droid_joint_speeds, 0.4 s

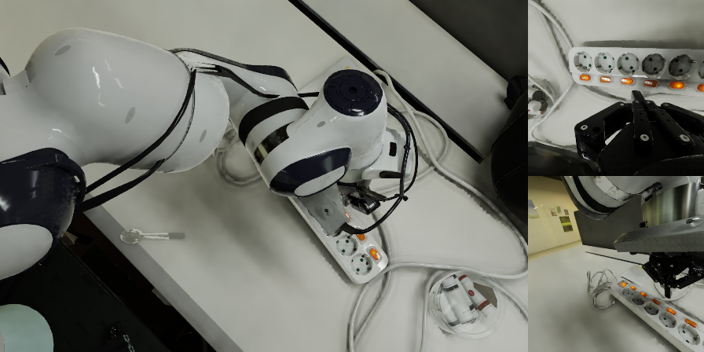R joints 2 36 -22 -115 4 150 -10, 565 -235 88, -3 -19 -98, 17 97 -20, 0. Camera 311 -277 1039, 19 18 -97, 69 -73 0

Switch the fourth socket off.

[-0.09, 0.11, 0.04, 0.02, 0.04, 0.11, -0.06, 1.00]
